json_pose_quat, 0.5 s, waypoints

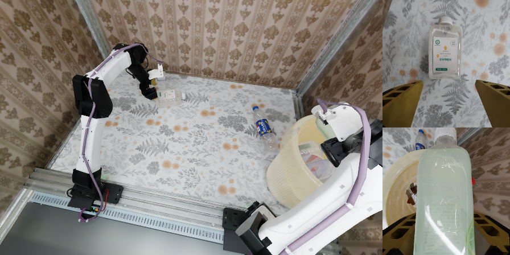R 173 -438 365, 53 -37 -76, 34 -73 59, 51. L 497 201 103, 13 -36 -92, -92 -40 3, 93. Camera -92 -100 751, 53 10 -84, 19 -98 0
{"right": {"position": [0.173, -0.438, 0.365], "rotation": [0.263, 0.905, 0.254, 0.219], "gripper": 0.051}, "left": {"position": [0.497, 0.201, 0.103], "rotation": [0.119, 0.821, -0.537, 0.154], "gripper": 0.093}}

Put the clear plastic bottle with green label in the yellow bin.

{"right": {"position": [0.163, -0.462, 0.289], "rotation": [0.187, 0.944, 0.271, 0.034], "gripper": 0.010}, "left": {"position": [0.500, 0.208, 0.105], "rotation": [0.109, 0.824, -0.535, 0.153], "gripper": 0.094}}
